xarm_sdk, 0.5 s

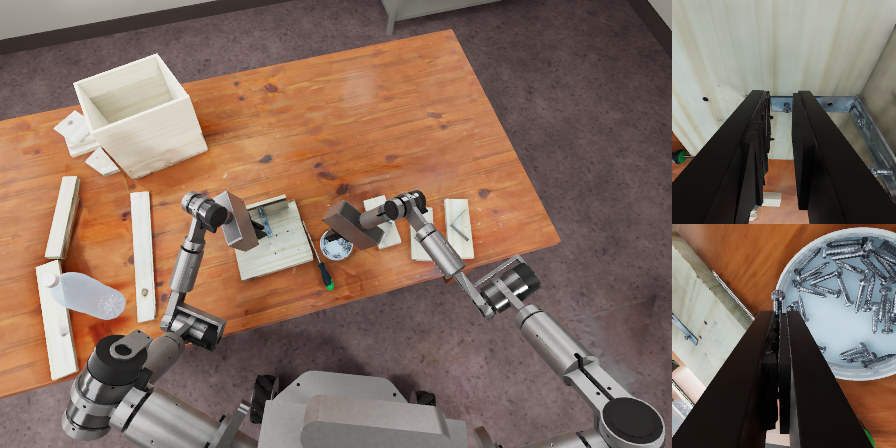R 474 95 58, 6 50 -86, -34 -80 -49, 1. L 463 301 60, 16 -33 -93, 89 47 -1, 13. Camera 52 52 1172, 38 3 -92, 10 -100 1
right.set_servo_cartesian([473.9, 95.2, 58.5, -150.6, 7.0, -19.1])
right.set_gripper_position(14)
left.set_servo_cartesian([462.9, 301.1, 60.4, -179.3, 21.6, 118.0])
left.set_gripper_position(148)

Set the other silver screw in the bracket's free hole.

right.set_servo_cartesian([466.8, 106.2, 71.7, -149.1, -17.7, 28.6])
right.set_gripper_position(0)
left.set_servo_cartesian([456.4, 229.6, 107.7, -177.8, 30.9, 108.0])
left.set_gripper_position(236)
